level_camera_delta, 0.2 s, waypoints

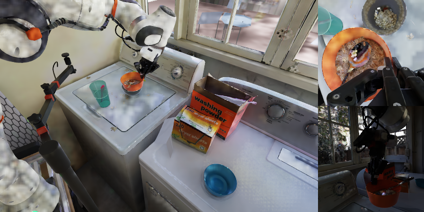R -82 480 767, -34 92 21, 87 22 43, 4. Camera 685, 0 67 74, 100 0 0

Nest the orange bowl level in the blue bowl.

R550480410500503501496
